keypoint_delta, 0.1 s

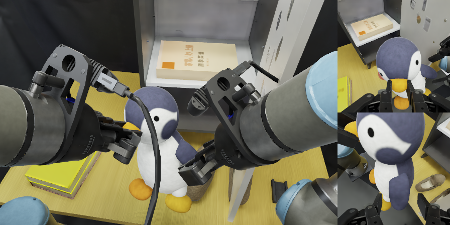R 53 414 286, -38 85 36, 69 0 73, 64. L -65 354 296, 42 71 57, 80 1 -60, 28. Camera 926, 1 72 69, 100 -1 0

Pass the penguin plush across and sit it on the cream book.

R532476488509505461478510473 L502500502476500518521500484
